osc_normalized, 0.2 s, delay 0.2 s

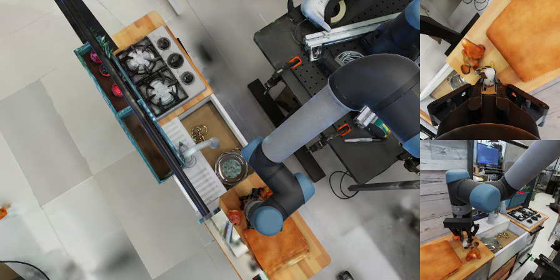R 650 195 156, -2 -13 -99, 63 77 -11, 23. Camera 750 94 1411, -8 -13 -99, -85 52 0

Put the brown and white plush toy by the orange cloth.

[0.000, 0.000, 0.000, 0.009, 0.001, 0.000, 0.11]
